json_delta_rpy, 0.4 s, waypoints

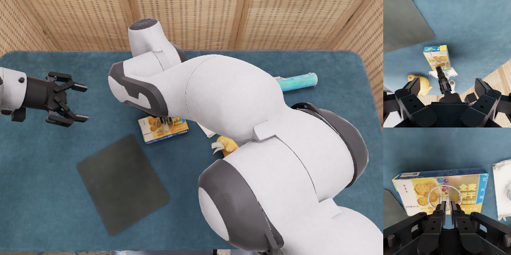R 509 77 64, -32 -10 -94, 30 -95 0, 9. L 491 289 191, 16 -69 -70, 97 23 0, 85. Camera 167 -16 874, 36 1 -93, 4 -100 1

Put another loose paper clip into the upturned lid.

{"right": {"position": {"x": 0.1, "y": 0.3, "z": 12.0}, "rotation": {"roll": 0.0, "pitch": 0.3, "yaw": 0.1}, "grip": 0.79}, "left": {"position": {"x": -0.2, "y": 0.1, "z": 0.2}}}
